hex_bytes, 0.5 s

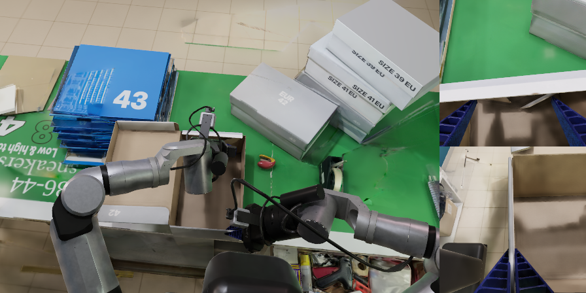R 38 930 260, -74 67 4, 6 0 100, 7. L -13 929 543, 11 71 69, 99 -1 -14, 103. Camera 1030, 1 87 50, 100 -2 0

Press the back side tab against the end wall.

800800800800800800FFF86482787386F8027A2002
